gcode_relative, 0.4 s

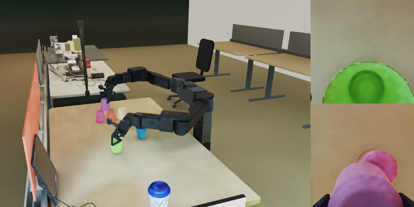R 690 -283 161, 43 27 -86, 53 -85 0, 62. L 733 220 82, 45 -26 -86, -52 -85 -1, 98. Base. Camera 1053 1737 878, -33 -88 -34, -93 36 0

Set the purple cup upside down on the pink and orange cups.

T1 G91 G1 X-2.6 Y-4.6 Z-7.6 A0.1 B0.6 C-0.5 S57.2
T2 G91 G1 X-1.4 Y-1.4 Z-7.9 A0.0 B0.7 C-0.1 S100.0
